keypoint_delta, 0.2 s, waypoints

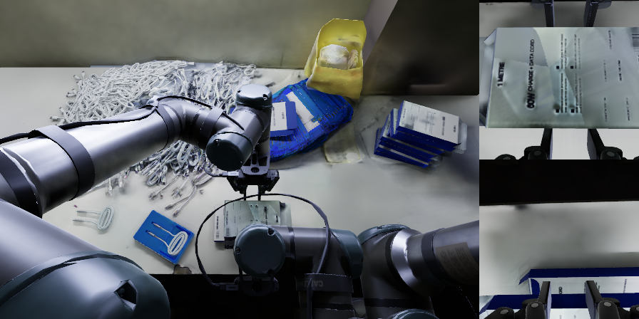R 28 704 136, 0 98 21, -100 0 0, 35. L 29 704 261, 0 93 -37, -100 0 1, 35. Camera 768, -1 88 47, 100 1 0

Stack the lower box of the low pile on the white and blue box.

R489509501496499502505499502 L489509497504499499495499498
